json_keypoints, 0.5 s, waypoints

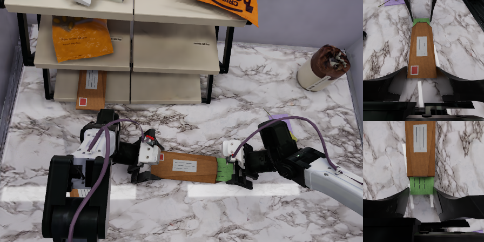R 313 -59 25, 4 69 -72, 100 -8 -2, 67. L 330 143 18, -11 -94 -32, -99 11 0, 80. Camera 144 210 858, 35 -15 -92, -3 -99 15
{"right": {"points": [307.8, -141.8, 112.0, 269.6, -55.5, 26.0, 356.5, -62.4, 24.6]}, "left": {"points": [343.4, 255.5, 56.7, 280.9, 148.4, 18.1, 379.8, 137.0, 18.0]}}

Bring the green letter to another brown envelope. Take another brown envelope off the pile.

{"right": {"points": [306.9, -141.1, 109.4, 274.1, -55.8, 22.8, 350.0, -62.1, 21.3]}, "left": {"points": [344.6, 255.9, 61.0, 288.8, 149.4, 18.3, 375.0, 139.4, 18.5]}}
